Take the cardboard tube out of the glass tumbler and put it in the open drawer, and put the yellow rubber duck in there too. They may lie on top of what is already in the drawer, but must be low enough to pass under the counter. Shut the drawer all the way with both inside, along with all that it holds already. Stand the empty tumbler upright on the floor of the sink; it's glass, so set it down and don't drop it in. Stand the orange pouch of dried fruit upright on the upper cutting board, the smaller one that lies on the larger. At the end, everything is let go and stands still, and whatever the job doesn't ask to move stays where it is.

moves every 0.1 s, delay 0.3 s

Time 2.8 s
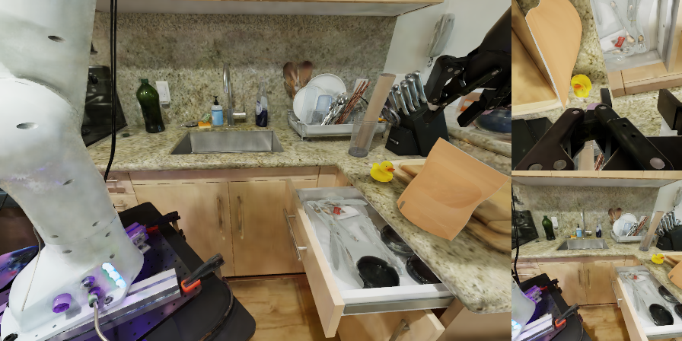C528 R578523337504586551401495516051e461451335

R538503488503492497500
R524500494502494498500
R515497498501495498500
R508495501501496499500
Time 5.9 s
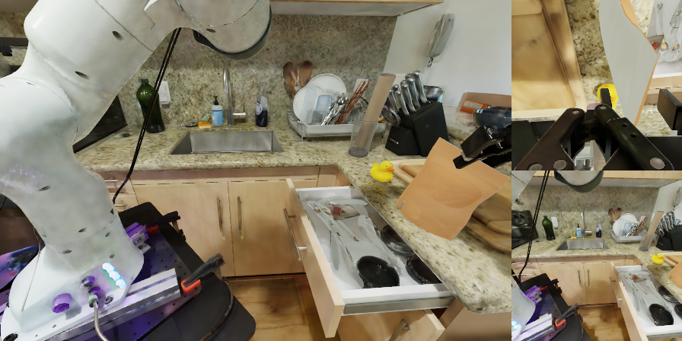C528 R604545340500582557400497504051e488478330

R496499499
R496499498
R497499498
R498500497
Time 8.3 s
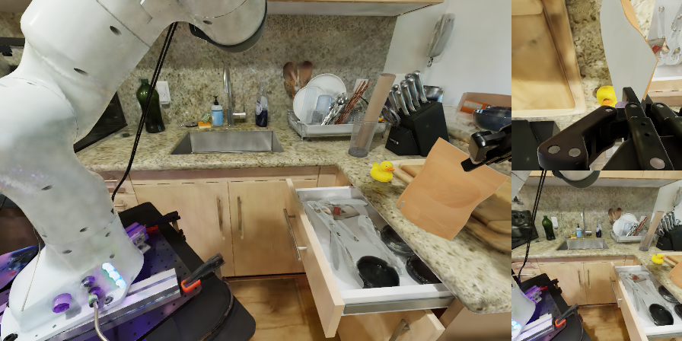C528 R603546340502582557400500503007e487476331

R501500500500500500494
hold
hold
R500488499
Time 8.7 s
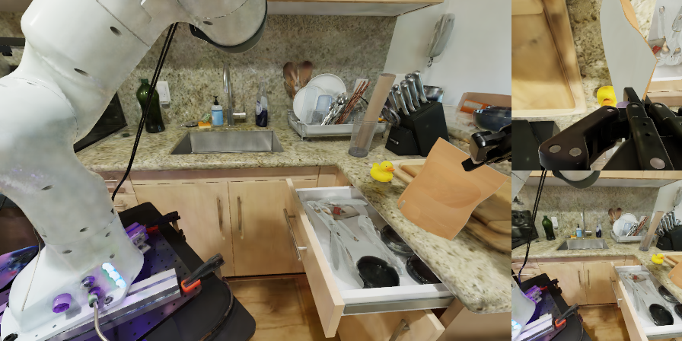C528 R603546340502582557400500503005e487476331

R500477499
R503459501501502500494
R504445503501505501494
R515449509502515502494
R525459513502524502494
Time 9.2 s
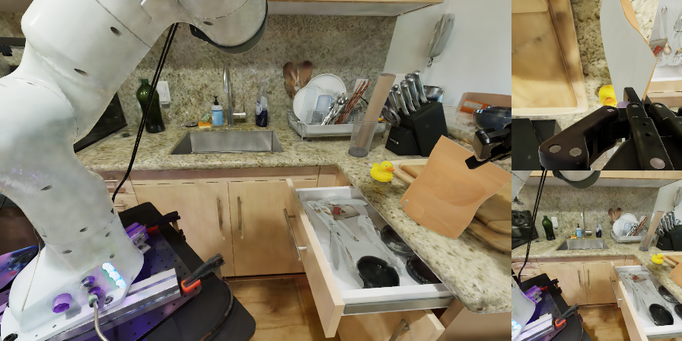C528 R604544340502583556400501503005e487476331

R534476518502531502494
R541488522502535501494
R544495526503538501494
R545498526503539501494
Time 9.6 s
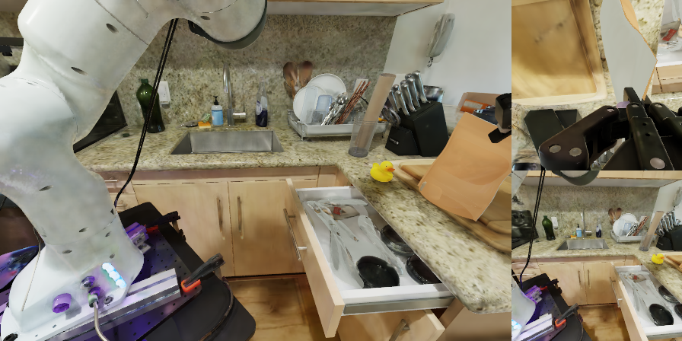C528 R609531341509583555401502514005e486475330

R545501523504540501494
R545502521504540501494
R546502519503539501494
R547503518503538501494
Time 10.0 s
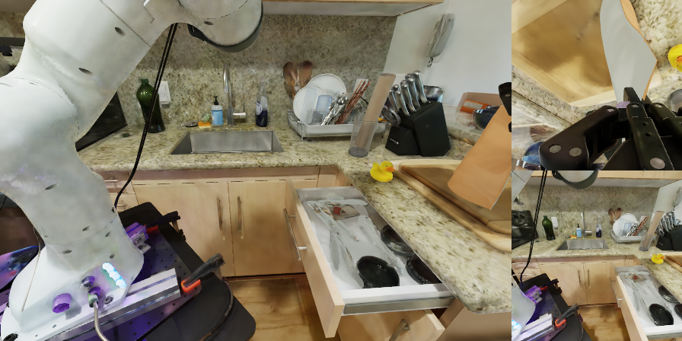C528 R625528348531583546415503552005e486477336

R538512513501529500494
R528521507500521500494
R517525501499513500494
R510523497499508500494
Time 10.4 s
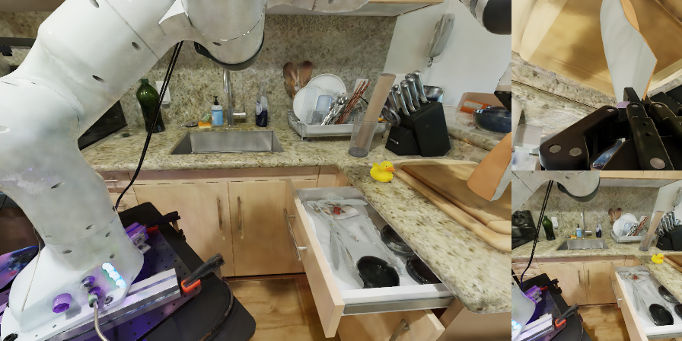C528 R636529353545582536437500578005e488482342

R505512496500505500494
R503503497500504500494
R501501497
R501500497
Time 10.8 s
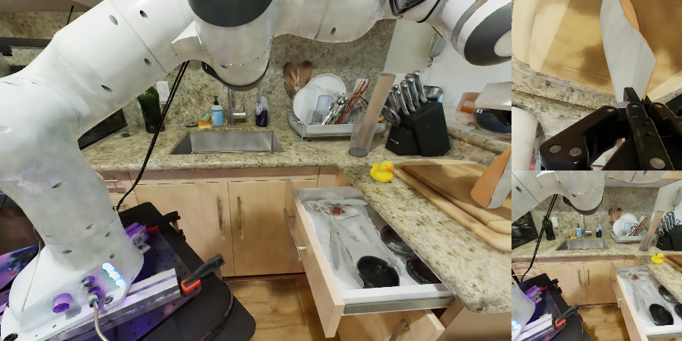C528 R643537356550582528450501586005e491490343

R501500497
R501500497
R500500498
R500500498
hold
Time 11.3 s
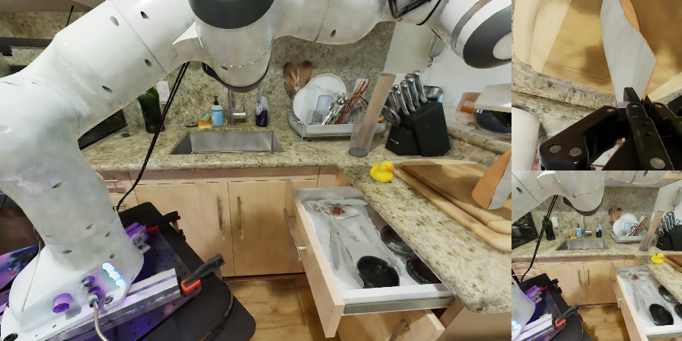C528 R643537356550582528451500587005e491490343

hold
hold
hold
hold
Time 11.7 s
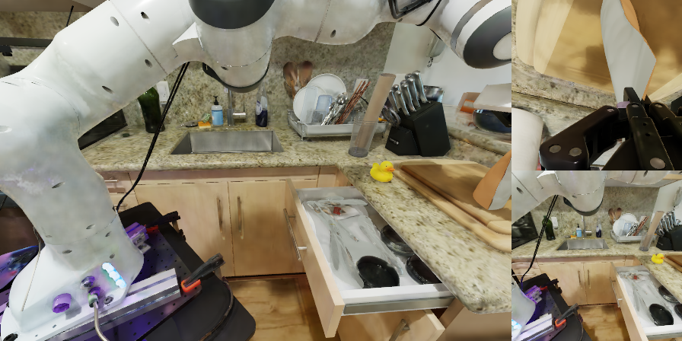C528 R644537355550582527452500588005e491490344

R499500500500500500534
R499500500500500500534
R499500500500500500532
R499501500500500500523
R499501500500500501514
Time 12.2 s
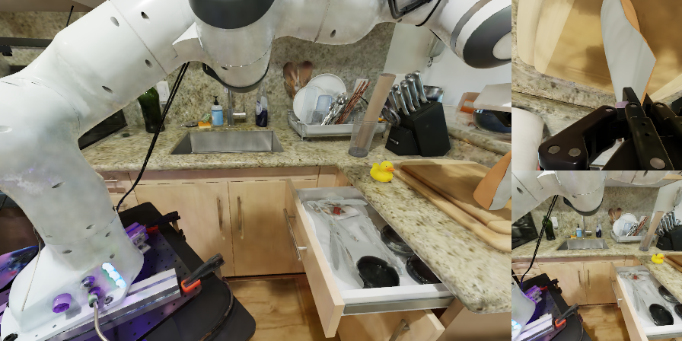C528 R644537355551582527452501588007e491490344

R499501500500500501505
hold
hold
hold
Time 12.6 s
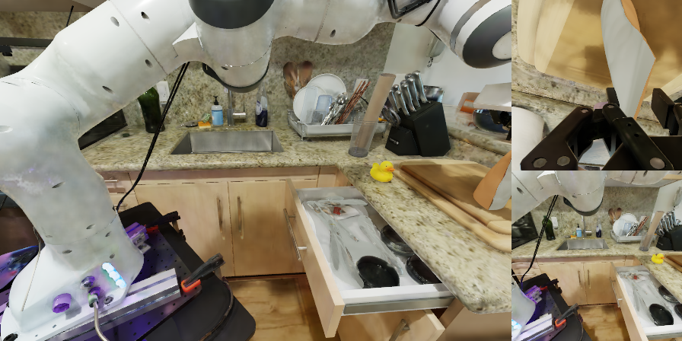C528 R644537355551582527453501588040e491490344

hold
R495491498501499500540
R491480496501499500540
R483464496500497500540
R474452497499495501535
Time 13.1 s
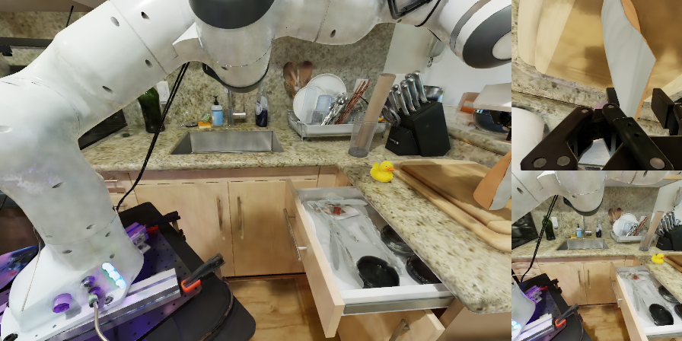C528 R644537355551582526453501588041e491490344

R464461512494486502526
R457475526491478503517
R454495539487471503508
R453508545485467503500
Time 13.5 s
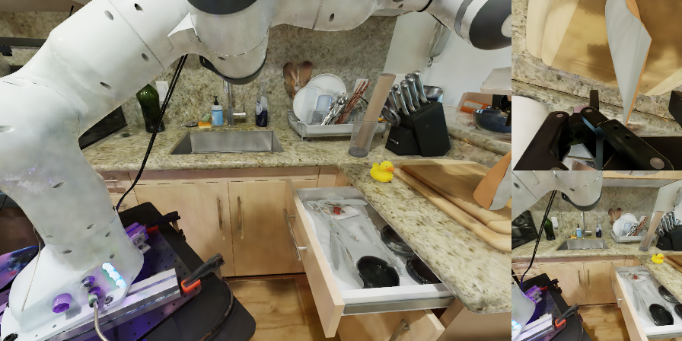C528 R642529354551582525452503588075e489486344

R453517547484465503500
R454520548484464503500
R454525547485464503500
R455529547485464503500
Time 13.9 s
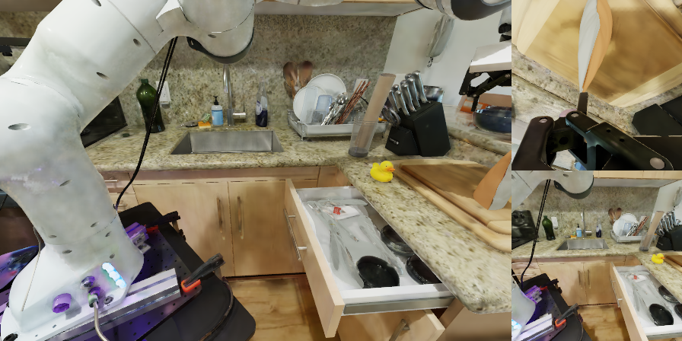C528 R632525362544587524435512575087e484479348

R454537547485463503500
R454543547485463503500
R456546546486464503500
R459546544487466503500
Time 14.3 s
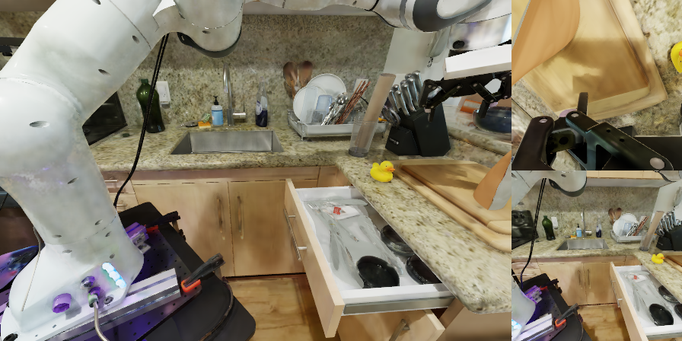C528 R620535378532593519412522542087e479476356

R467540537489470501500
R473534531491474500500
R481526523493479500500
R487520517495483500500
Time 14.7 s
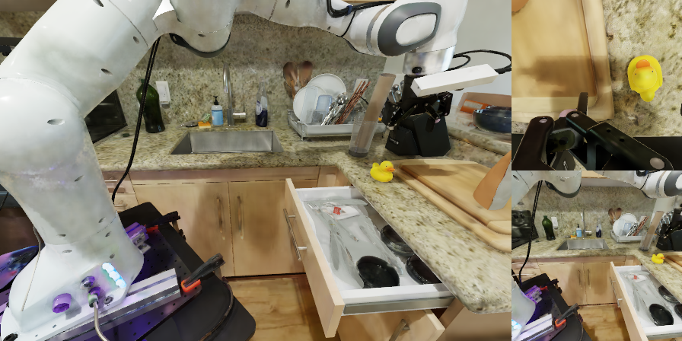C528 R608549392522597511403521507087e475477363

R494511511498488499500
R498505506500492499500
R500501504501494498500
R500499503502495498500
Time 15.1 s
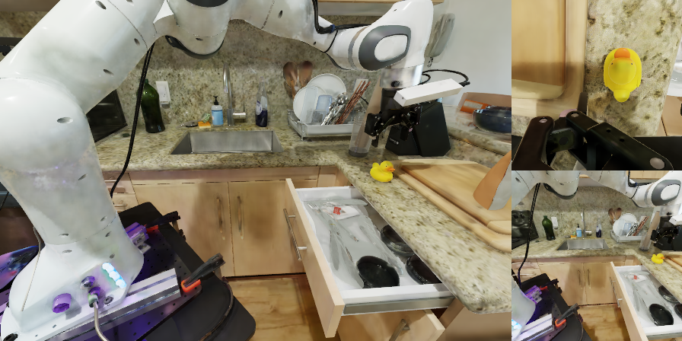C528 R601557399519598506403519489087e473478367

R500499504502496499500
R499499504502496499500
R498499504502497499500
R498499503502498500500
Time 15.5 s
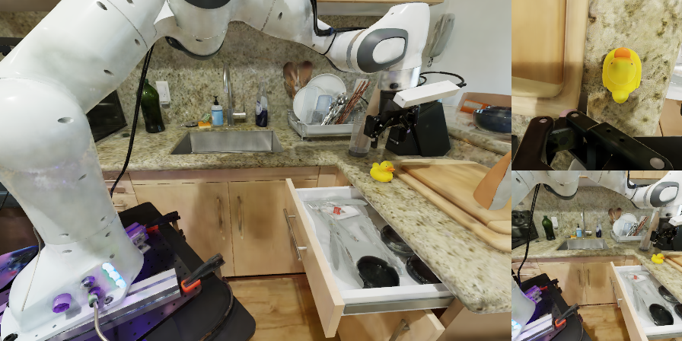C528 R601559399519598506403520485087e473478368

R497498502
R498497501
R499497500
hold
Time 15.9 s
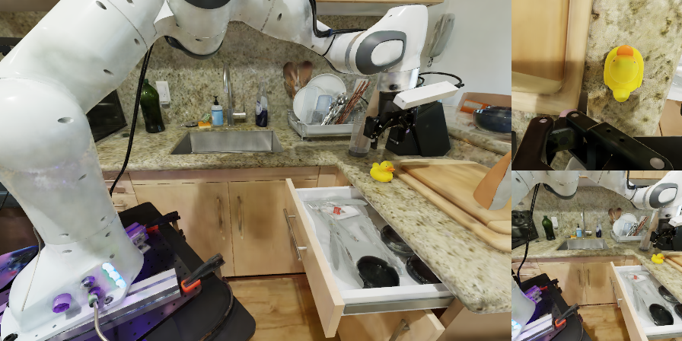C528 R601559400520598506404521482087e473478368

hold
hold
hold
hold
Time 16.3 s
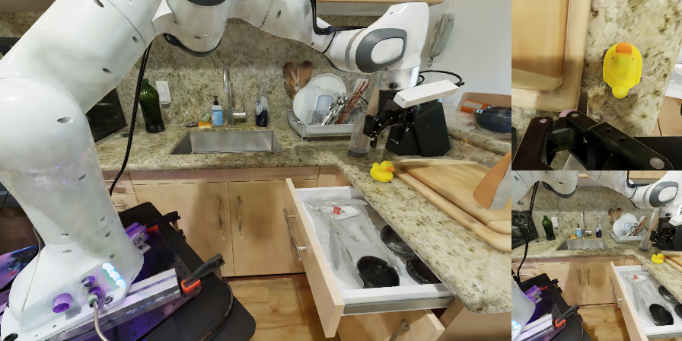C528 R601558401519598508404521482087e473477367

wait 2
R502510501
R503519501500501500500
R506534501500503500500
R510546501500504499500
R512551502500504499500
R513550502501505499500
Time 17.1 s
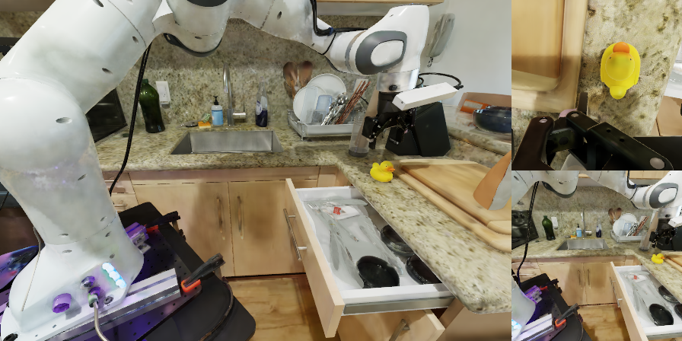C528 R600560401518598508404520482087e473477367

R514544503501504499500
R515538505501504498500
R515529506501503498500
R515523507501503498500
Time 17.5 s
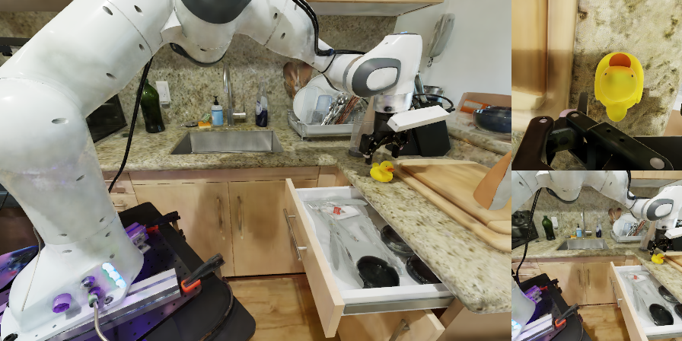C528 R601574400518598508403519484087e476482368

R514515506501503498500
R513509506501503498500
R512505505501503498500
R511503505501503498500
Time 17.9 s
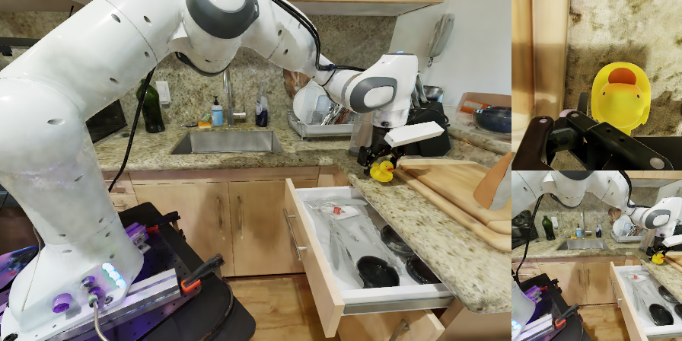C528 R602583400518598508403519484087e478487369

R510503505501503498500
R509504505500503499500
R508504504
R506504502
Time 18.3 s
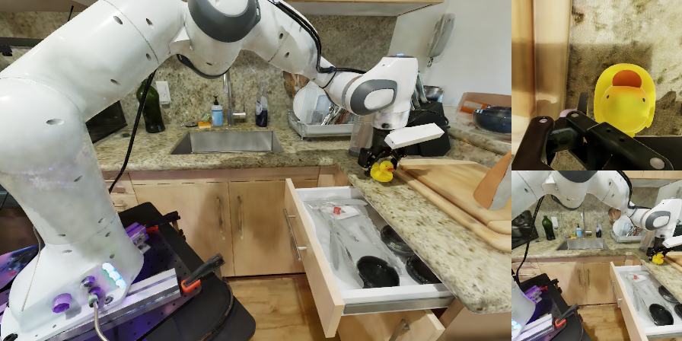C528 R603584401518598508403519484087e479488369

R503502500
hold
R499498499
R498497498
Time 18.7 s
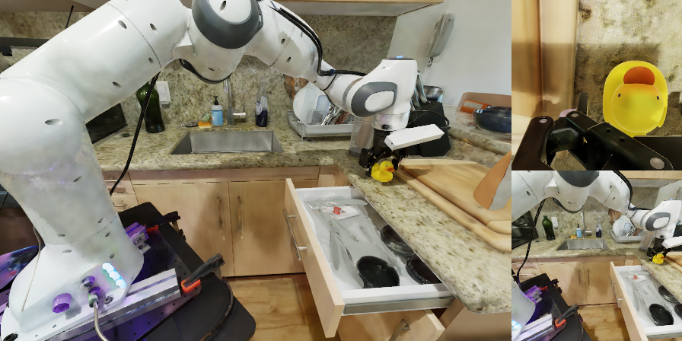C528 R605585402519598508403520487087e480491369

R497498498
R497499498
R497500499
R497500500
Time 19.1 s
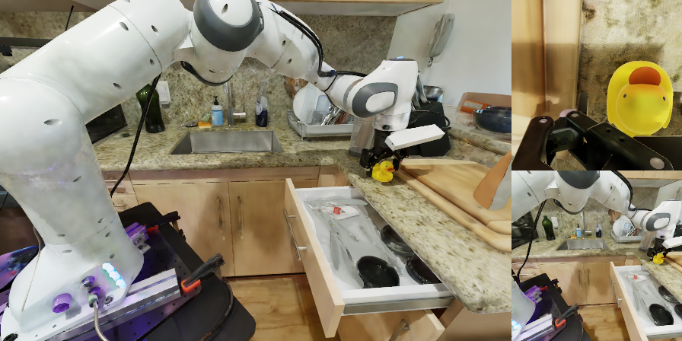C528 R606585402520598508403521487087e480492369

R498499500
R498499500
hold
R498499500500500500460
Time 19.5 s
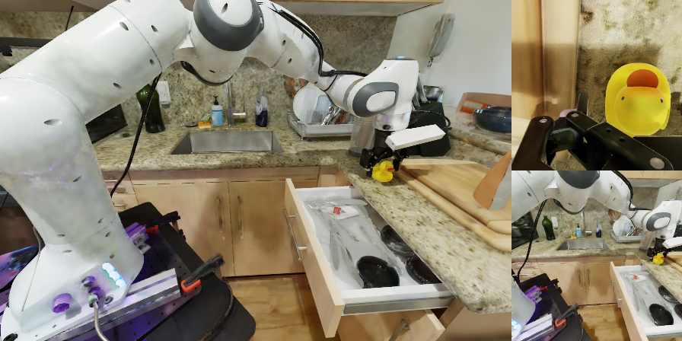C528 R605585402519598508403520487087e480492369

R498499500500500500460
R498499500500500500460
R499499500500500500460
R499500499500500500460
R499500499501500500460
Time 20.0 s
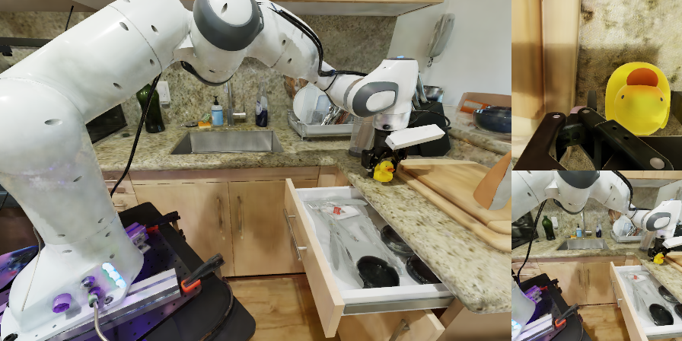C528 R605585402519598507403520487069e480492369

R499500499501500500460
R499500499501500500460
R498502499500500500460
R498502500500500500460
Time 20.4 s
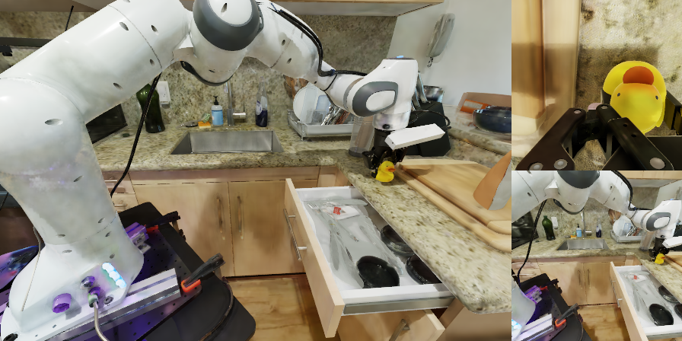C528 R605584402519598507403520487047e480492369

R498501500500500500460
R498501500
R498501500
hold
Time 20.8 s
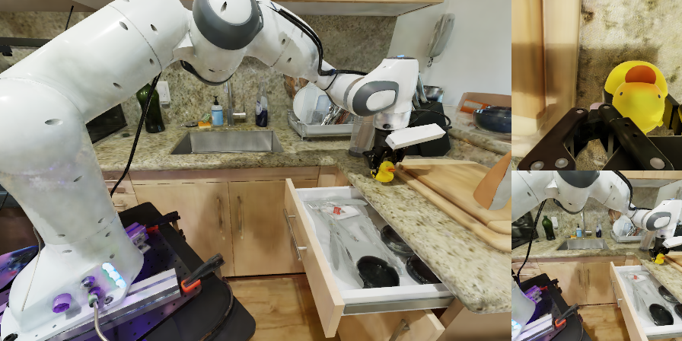C528 R605584402519598508403520487046e480491369

hold
hold
hold
hold
R500489501
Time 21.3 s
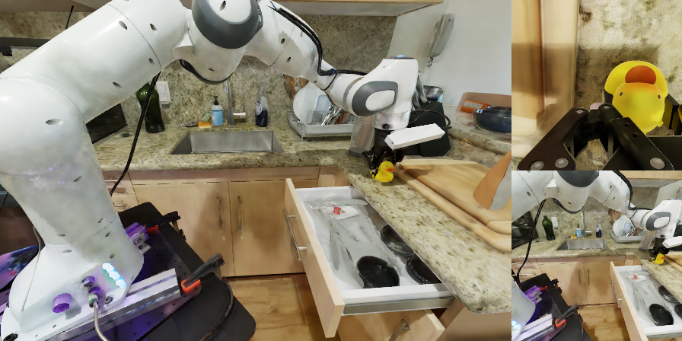C528 R605584401519598508403520487046e480491369

R500478501
R497461496500502500490
R493446490500506501490
R482451472500516502490
R471462457500526502490
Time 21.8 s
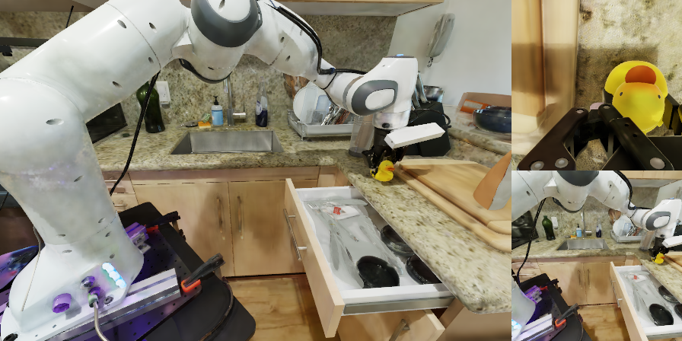C528 R605583402520598508403521487046e479489369

R462479445500533503490
R457490440500537502490
R456494439500539501490
R456495439500540501490
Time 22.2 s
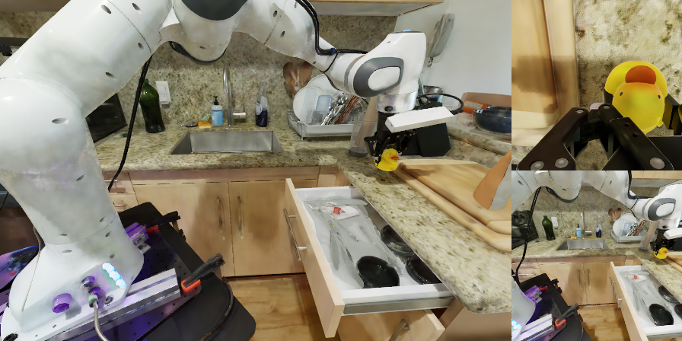C528 R601571395519598507402519503046e474479368

R457493440501540500490
R459491440501540500490
R463495444501540499490
R468500447501540499490
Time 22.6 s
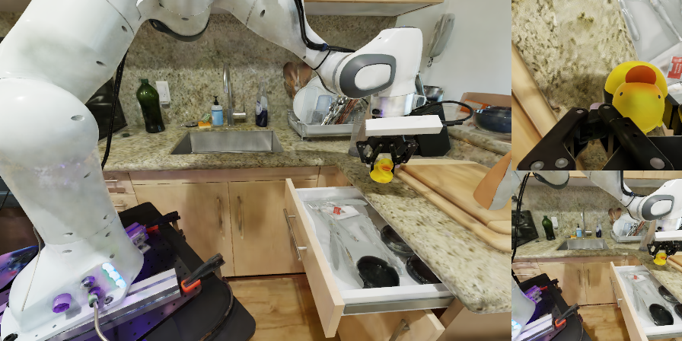C528 R588573378517599500410515541046e465468368

R478520458501538498490
R488537467500537498490
R502551481500532497490
R514560491500527497490
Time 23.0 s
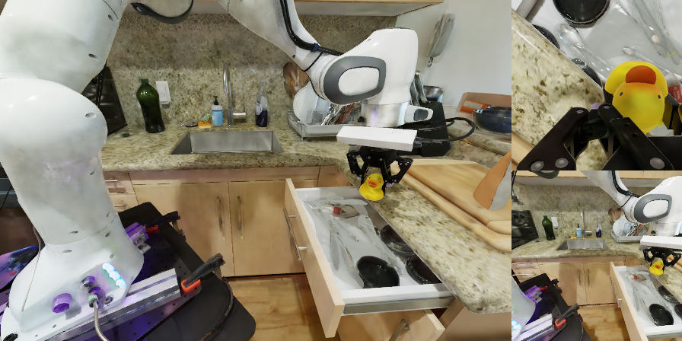C528 R574576361512599495433512573046e458462367

R523559496499520496490
R528555497498516496490
R531547498499510496490
R532542500499506496490
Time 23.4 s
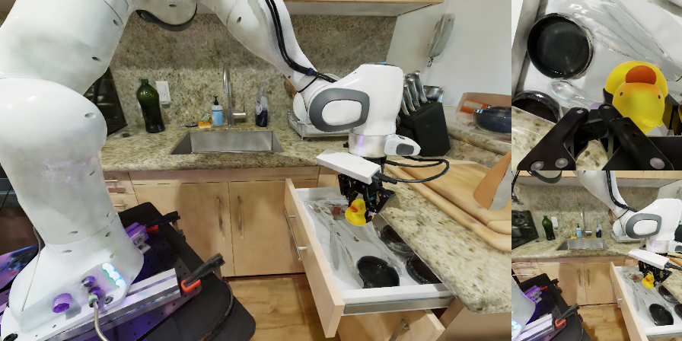C528 R567590355509599493456510589046e460465369

R532533501500504496490
R531526501500503496490
R531514502501502496490
R530505503501502496490
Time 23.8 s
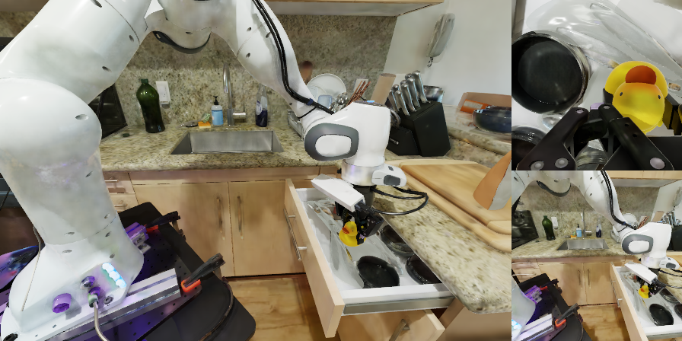C528 R566609354507599490466512593046e466475373

R528501503501502496490
R526501502501502497490
R525501502501502497490
R525501502501502497490
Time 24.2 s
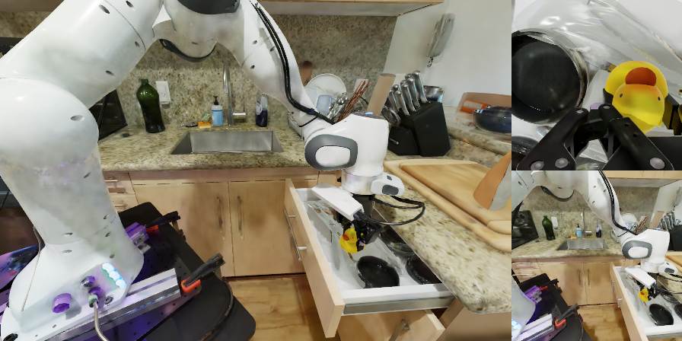C528 R567614354508599490467512593046e469479373

R523501502501501497490
R519500504
R514498505
R509496506
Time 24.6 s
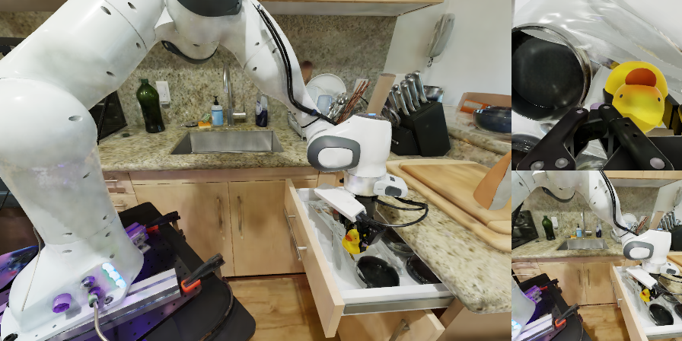C528 R569614353509599490468512594046e470480373

R504497505
R500497503
R498497501
R498497500
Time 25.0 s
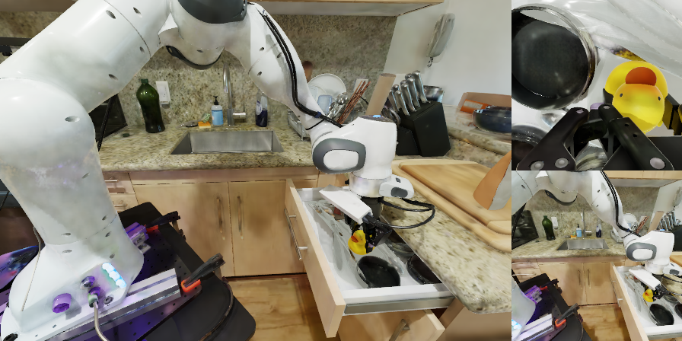C528 R574615354511599490469512594046e472482373

R497497500
R497497500
R497497500
R497497500
R497497500
R497497500
R497497500
R497498500
R497498499
R497499499
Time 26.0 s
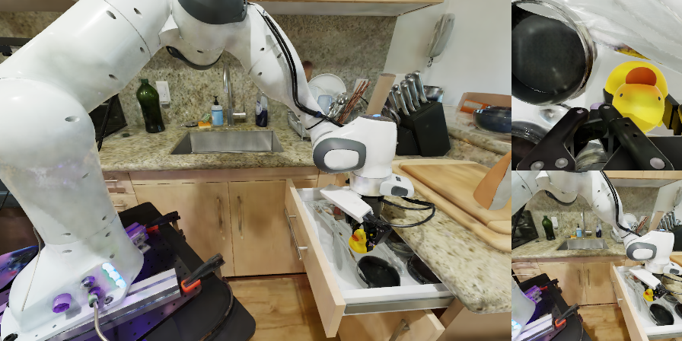C528 R574615354511599491468512594046e472483373

R497500499
R498500499
hold
hold
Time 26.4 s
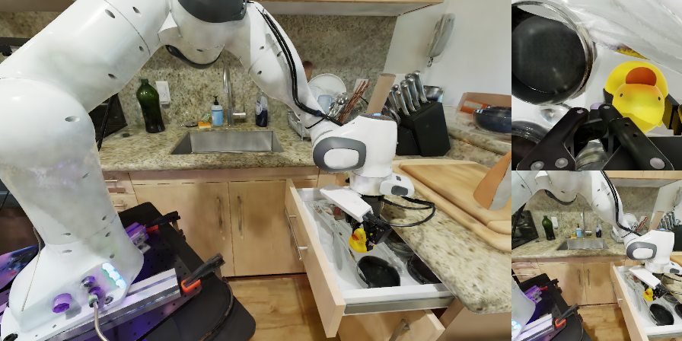C528 R574614354511599491469512594046e472482372

hold
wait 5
R500500499499500500520
R500499499499500500520
R500499499499500500520
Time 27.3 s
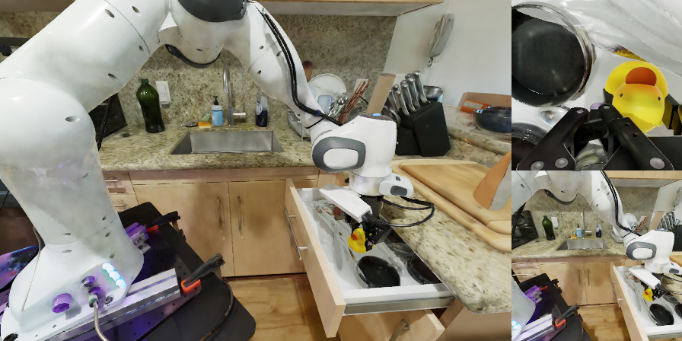C528 R574614354511599491469512594046e472482373

R500500499499500500513
hold
hold
hold
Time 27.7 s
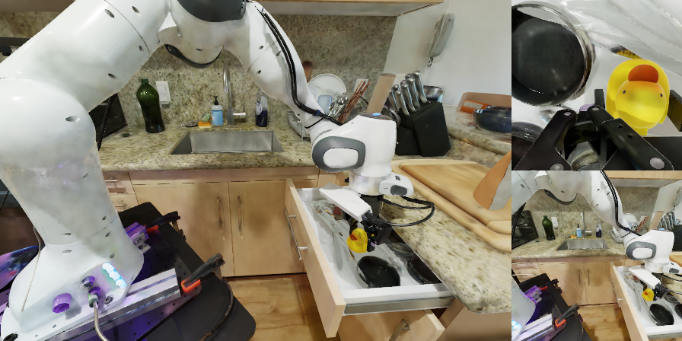C528 R574614354511599491469512594064e472482373

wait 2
R499488500
R498476500
R495452501
R492433502
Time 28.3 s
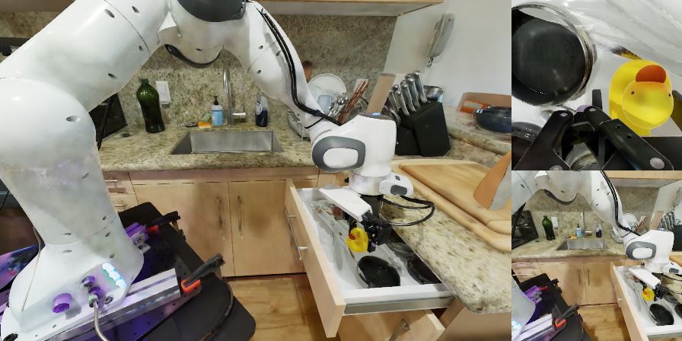C528 R573614354511599490468513594065e471481373

R490417507503501499500
R488408512505501498500
R491410527508502495500
R495414540511502493500
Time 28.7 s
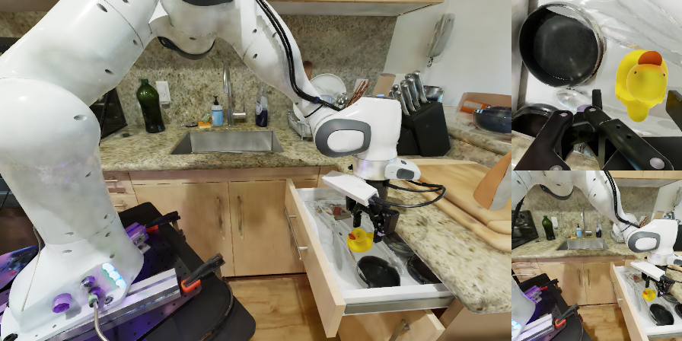C528 R574604353511599488468515593065e468477373

R502424555513503489500
R508431565514503486500
R513436570515503484500
R518438571515503482500
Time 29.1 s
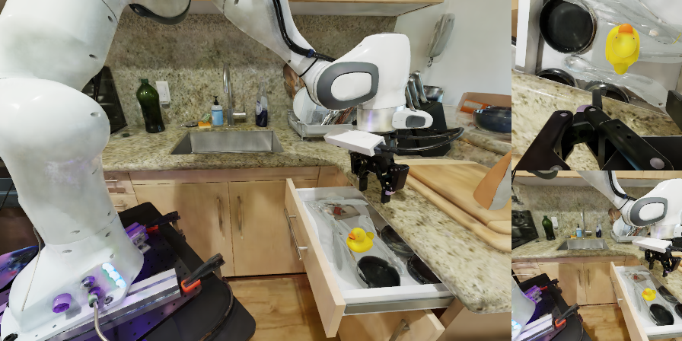C528 R574574360517598493470512595065e455461367

R520438571515504481500
R523437571515504481500
R525434572515504481500
R527433574516504480500
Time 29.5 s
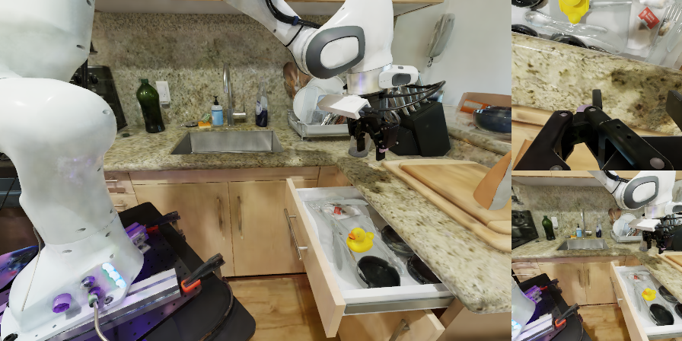C528 R578555381532595506473503596065e447453363

R527432575516504480500
R527433577517504480500
R526436574516504482500
R527439571515504482500
